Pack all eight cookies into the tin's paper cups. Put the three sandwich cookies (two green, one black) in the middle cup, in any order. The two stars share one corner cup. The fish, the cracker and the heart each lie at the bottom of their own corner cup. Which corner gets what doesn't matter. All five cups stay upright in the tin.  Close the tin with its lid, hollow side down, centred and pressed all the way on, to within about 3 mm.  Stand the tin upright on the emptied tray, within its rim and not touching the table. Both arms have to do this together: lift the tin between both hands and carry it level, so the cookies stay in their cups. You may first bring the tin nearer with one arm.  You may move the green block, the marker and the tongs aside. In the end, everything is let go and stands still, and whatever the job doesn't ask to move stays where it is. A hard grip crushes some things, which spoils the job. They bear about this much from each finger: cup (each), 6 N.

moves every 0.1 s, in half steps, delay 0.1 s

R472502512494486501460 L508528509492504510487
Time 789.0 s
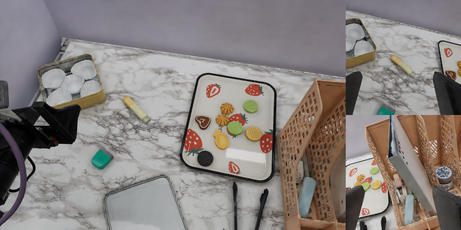C557 R587610272534496594592523468085 L444616329519506598595473484085

R444502524488472502460 L516558519481510518487
R446502523488472502471 L514558520482510520490
R444496526486474501500 L517578521477512525500
R448486523488476502500 L520580516477516529500
R452478516495478503500 L517562513482514524500
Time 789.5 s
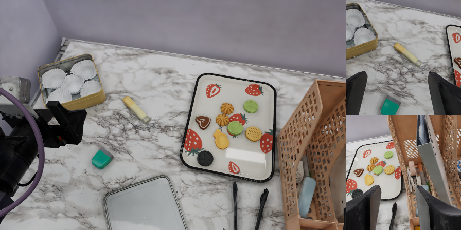C557 R577613277517505598596520482045 L446626332521519596596479483072

R440480518493474506500 L517568511481516526500
R433484520491470506500 L518576509479518527500
R436478515493470506500 L517564505482518524500
R429482514491470504500 L517570503480518524500
R420486510489468504500 L516570501480520524500
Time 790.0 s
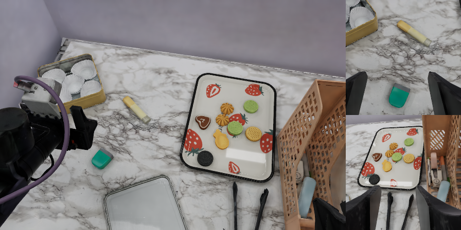C557 R566614281500514599598519497045 L449639335525535590597489478072

R418484507491468504500 L514566499482520522500
R418486508488470502500 L514574497480520522500
R418490508486472501500 L515572495480522522500
R420488508486472503500 L513570493480522520500
R415490505486472501500 L514574489478522521500
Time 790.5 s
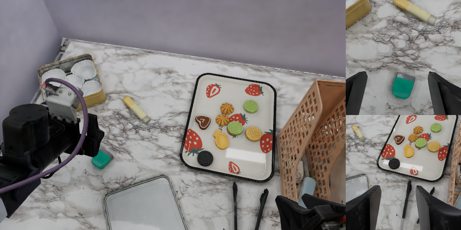C557 R550616284481526595597518515045 L451651335528549582595497469072

R413494503486474501500 L512572487480524520500
R408494498484472499500 L512568487481524518500
R408500500483476497500 L511570483479524518500
R411504502483480497500 L511570482479524518500
R409508502481480496500 L510570480479524518500
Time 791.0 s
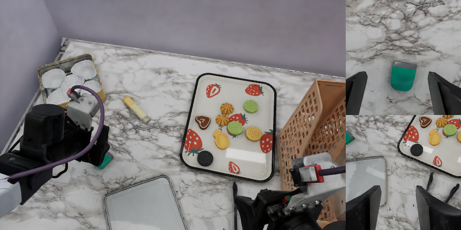C557 R533621286467540585594515529045 L452664334531563571591502459072

R435498501487486498500 L509552482484520513500
R437502503487490498500 L507532486491514508500
R437506501487490498500 L506512491497510505500
R421512504485490495500 L505506493498508502500
R436508505487492497500 L503506493498506502500
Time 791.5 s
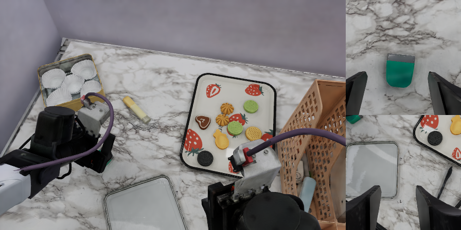C557 R520628287464554576593512536045 L453671332532570564588504452072

R440518508487496495500 L503508493498506500500
R445520509487498495500 L503506493
R433526514484498491500 L501506494
R445520509489498494500 L499506496
R451528510486500493500 L499506496
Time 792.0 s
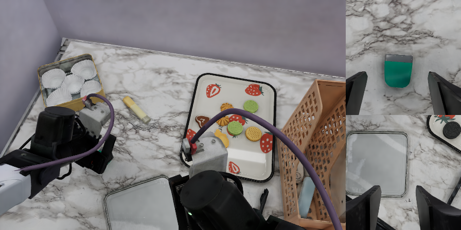C557 R508637290467566567592508537045 L454671331534570563586504450072

R455532511488502492500 L498504498
R448536517486502491500
R454532513488502492500
R465530509490502492500
R473518508493504495500
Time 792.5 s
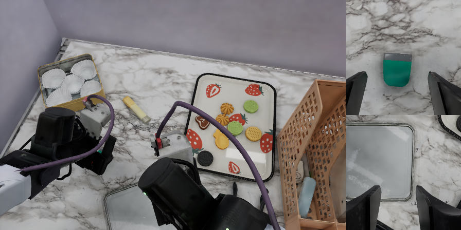C557 R501649293475576559593503536045 L454672331534570563586504449072

R473510508495504497500
R473510508495504497500
R478508504
R480502504498502498500
R482496504
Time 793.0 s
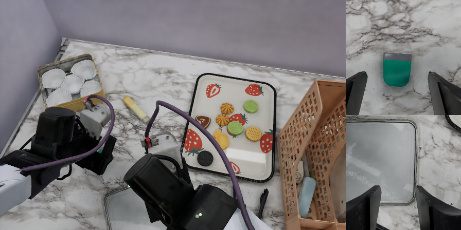C557 R498655295479581555594500534045 L454672331534570562586504449072

R480494504500502500500
R480496504500502500500
R480498504498502498500
R484494501
R485490499
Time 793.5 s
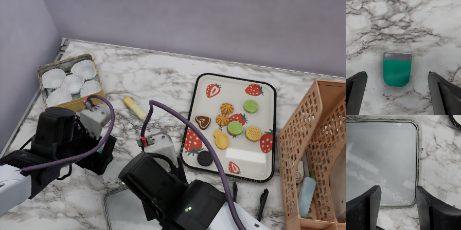C557 R497658296482582554594499534045 L454672331534570562586504449072

R489484498
R489482498
R489482498
R487482498
R489484498
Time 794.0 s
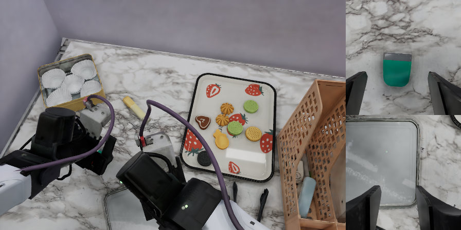C557 R496658296482583553594499533045 L454672331534570562586504449072

R494488499
hold
R504500501
hold
hold
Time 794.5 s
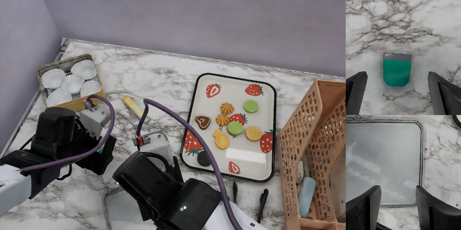C557 R495657295481582553594500534045 L454672331534570562586504449072

hold
L500520502493504504494
L498540502485510507494
L499552504480510510495
L498544509483508508500
L497526513491502504500
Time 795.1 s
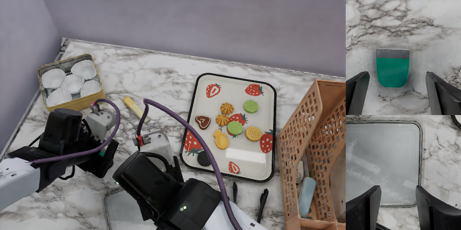C557 R495657296481582554594500533045 L454680329533578554584502446067

L497508515
L499504515498500500500
L499502516500500500500
L499504516498500500500
L497506515498500500500
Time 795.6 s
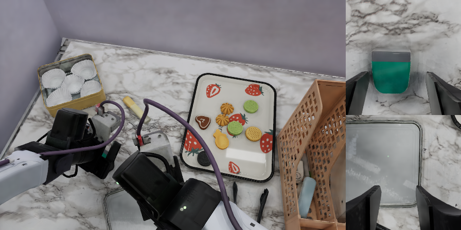C557 R495657296481582554594500533045 L454685329532581549584500446067

L497506517498500500500
L497506517498500500500
L499502515
L499496515
L498496509
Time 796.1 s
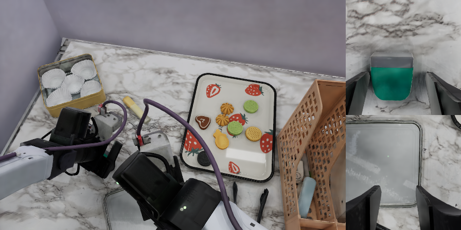C557 R495657296481582554594500533045 L454687330531583546584499446067

L496496509
L498496509
L498496509
L498496509
L498496509
L499496506
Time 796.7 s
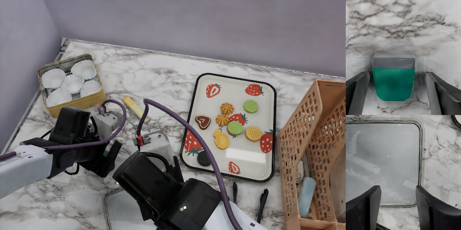C557 R495657296481582554594500533045 L453687331531583546584499446067

L501496504
L502496502
L502496502
L502496502
L502498502
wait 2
L502498502500500500470
L502498502500500500470
L500498502500500500478
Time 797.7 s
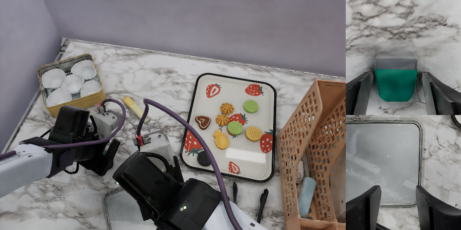C557 R495657296481582554594500533045 L453687331531583547584499446051

L500500500500500500495
L500502498500500500495
L500502498500500500495
L499474496508500498505
L499448496517500494500
L486418493529500492500
L472404485535502493500
L442432477526494497500
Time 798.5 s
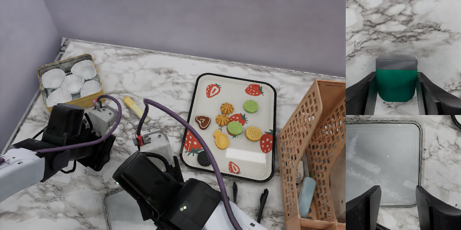C557 R495657296481582554594500533045 L453678332533577555584502446042

L419468474516488501500
L405502466505482503500
L432518467499488504500
L436516468498486502500
L433510473500486502500
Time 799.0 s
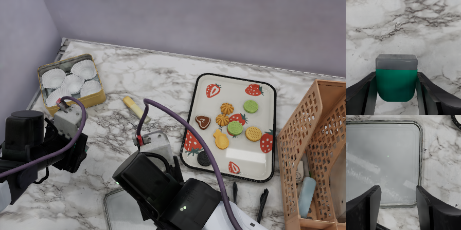C557 R495657296481582554594500533045 L439670330528568567589508455042

L412512469501478504500
L429512474501482504500
L435512472501484504500
L433514471498482502500
L416514468498476502500
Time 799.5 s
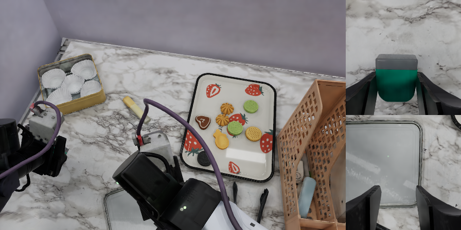C557 R495657296481582554594500533045 L427669328519567572593510466042

L435514472498482502500
L437518472494484501500
L435524472492484500500
L425526470490478500500
L436544476481482496500
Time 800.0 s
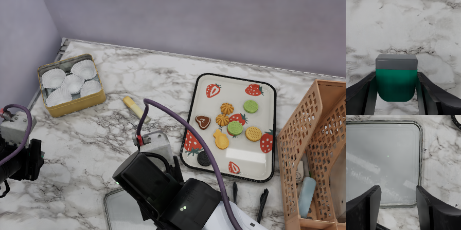C557 R495657296481582554594500533045 L410670324505567574598512483042

L458556482476488493500
L475552489478492490500
L487542495482496491500
L492528500486498493500
L495526503488500492500
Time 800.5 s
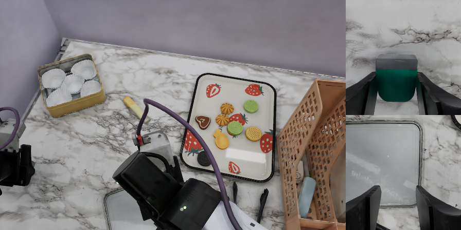C557 R495657296481582554594500533045 L402680321502576564599506490042

L496520501491500494500
L498518498491500496500
L500516498493500497500
L500518500493500495500
L500520498491500496500
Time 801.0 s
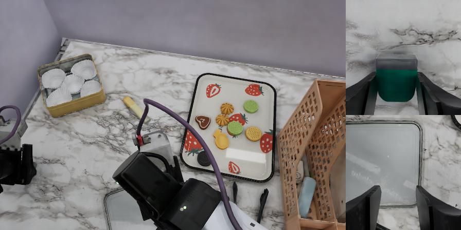C557 R495657296481582554594500533045 L402683321504580560599502490042

L498520500491500496500
L498514502493500495500
L498510500
L500504498
hold
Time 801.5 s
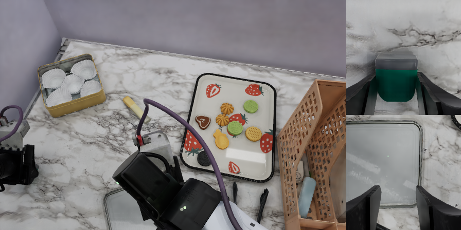C557 R495657296481582554594500533045 L402687321506583556599500490042

hold
hold
L500500498500500498519
L499502496498500500519
L501502496498500500515
L501504496
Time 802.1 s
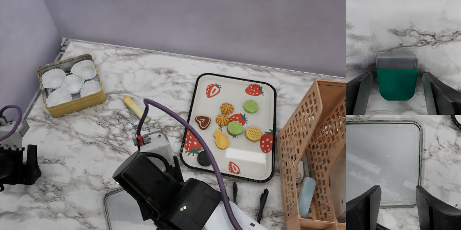C557 R495657296481582554594500533045 L402686321506583556599499490060

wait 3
L502470498513500505500
L501438496527500513500
L503408495538500519500
L505394495545502521500
L517406521534514516500
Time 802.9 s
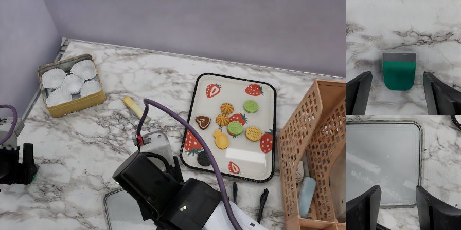C557 R495657296481582554594500533045 L401676322501574567599507490061

L529426543520528510500
L541442571507540507500
L547438590503550505500
L549444590503550505500
L547444582505548505500
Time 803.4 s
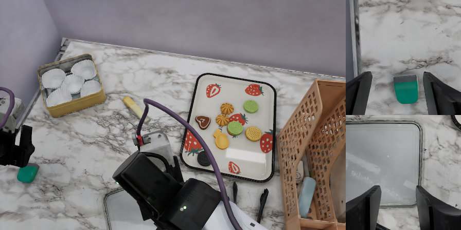C557 R495657296481582554594500533045 L405661333509566575595516474061

L541460561503540504500
L543468559501540504484
L543472561500542502484
L542474555500538502488
L543476561500540502500
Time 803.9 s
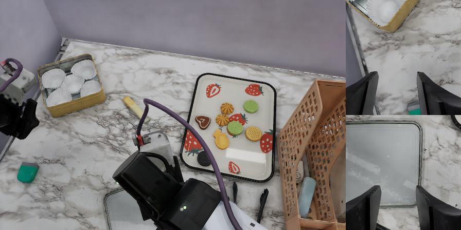C557 R495657296481582554594500533045 L410654346523565572587519454045

L547478562500542502500
L543482552500538502500
L546488556500540502500
L548490556500544502500
L543490550500538502500
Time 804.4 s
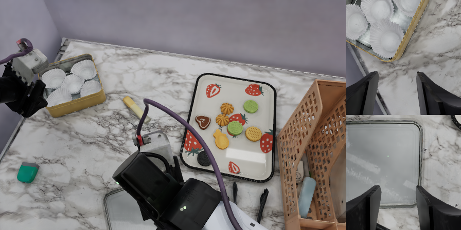C557 R495657296481582554594500533045 L416649360538566565573522435045

L543492552500540500500
L543496542498538500500
L544492544498538500500
L538498525498530498500
L537502513496526499500
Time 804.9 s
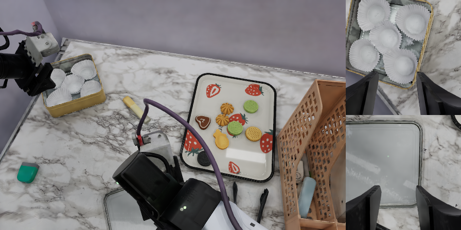C557 R495657296481582554594500533045 L421647374549566557557525422045

L533500510495522497500
L532496516498522498500
L532498516497520496500
L530504508495518497500
L527504505495516495500
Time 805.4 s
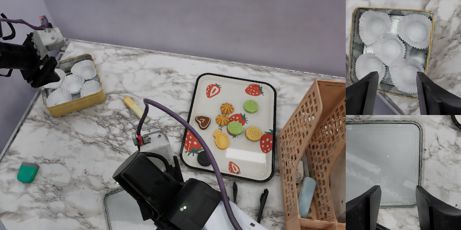C557 R495657296481582554594500533045 L423646378554567551548526416045

L526502505497516496500
L526500507497516495500
L526500505497514496500
L527502501497510495500
L525504493495508495500
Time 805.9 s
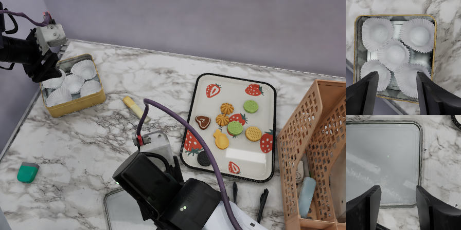C557 R495657296481582554594500533045 L424645381556567548542526413045

L521504492495506495500
L519502494497506495500
L517502494497506495500
L517502494497504495500
L516502497497504495500
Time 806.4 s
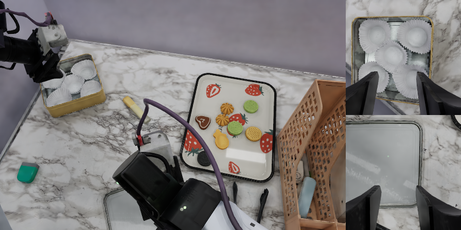C557 R495657296481582554594500533045 L425646381557568546541525412045

L512502498
L508500498
hold
hold
hold
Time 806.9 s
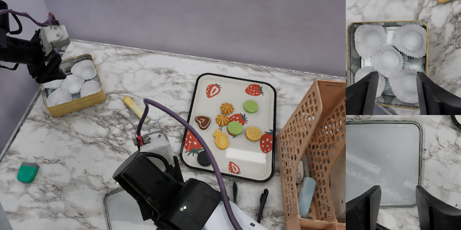C557 R495657296481582554594500533045 L427646380560567544540523411045

hold
R511524504487500497500 L502528491487498507500
R522546508474500491500 L505558483474498511500
R522548506474498491500 L505560483472498512500
R528562507464498485500 L501580475463496518500
R525560501460494486500 L496586468459496521500
R514540499467494490500 L490566471468494521500
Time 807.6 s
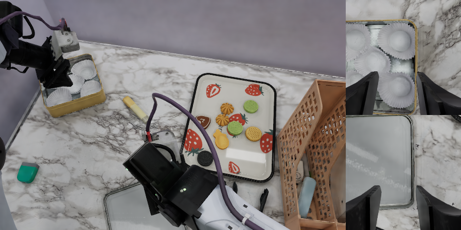C557 R499665298487589544595499531045 L431654379558573534538513408045

R522550498463492489500 L492572471468496521500
R530556498458494486500 L490576469468494521500
R520542498467492490500 L487560478475494517500
R520548496469494490500 L486558482480494514500
R518546488472492491500 L483546487488494511500
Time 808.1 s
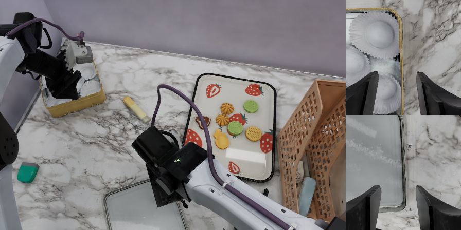C557 R504675301493596526595499530045 L432667376553582521537501407045

R510536490476492495500 L483536489493494507500
R505536493483494497500 L484544491493494507500
R505530493489496498500 L485544495495494507500
R501524494494496499500 L485538499500494508500
R500524492494496499500 L485532499500494508500
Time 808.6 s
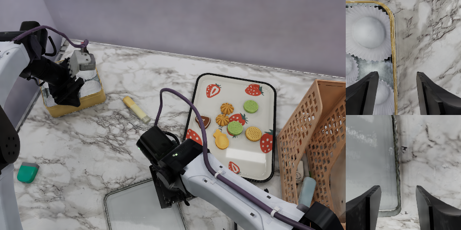C557 R505681300495598518595499532045 L432673374552583518537497407045

R502530491494496499500 L485522499500494508500
R502532491491496498500 L484508503502494508500
R502534491491496498500 L486504501501496506500
R502536491491496498500 L485504497499496506500
R502536491494496499500 L487504497497496507500
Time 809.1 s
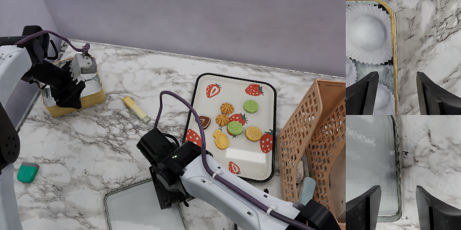C557 R505684300495598518595499532045 L432676374552584519537498407045

R504528491494496499500 L489504496497496507500
R504522491494496499500 L491502496499496504500
R503516493494496499500 L493500497
R503516493493496497500 L498498498
R504516491493496497500 L501490504
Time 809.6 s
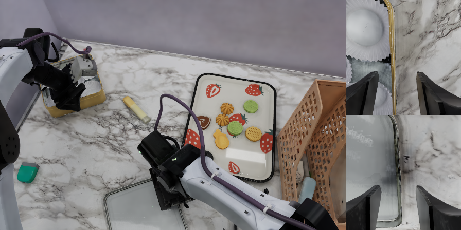C557 R505686300494598518595500532045 L430678373549585517539497408045

R504516491493496497500 L501488504
R504512491493498497500 L501488504
R505508493 L500488502
R503504495 L500490502
R503500495 L500490502
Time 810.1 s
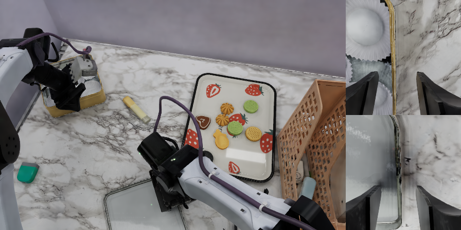C557 R505688299495599516594500533045 L430678373549585518539497408045

R504498497 L500490502
R504498497 L502492502
hold
hold
hold
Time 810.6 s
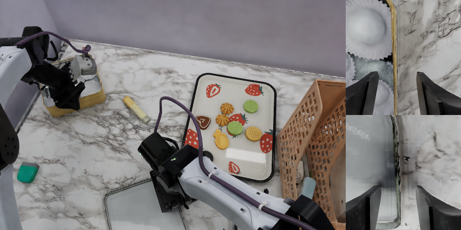C557 R506688299495599515594500533045 L430676374549585519539498408045

hold
hold
R498498502500500502460
R498498502500500502460
R498498502500500502469
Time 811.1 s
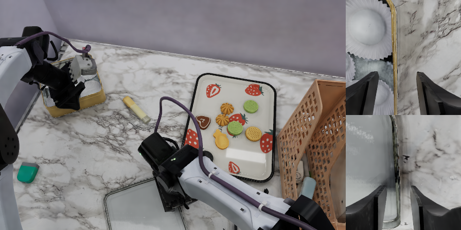C557 R506688299495599514594500533017 L430676374549585519539498408045

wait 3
R498474500
R498452500
R498428500
R496410503
R495398505
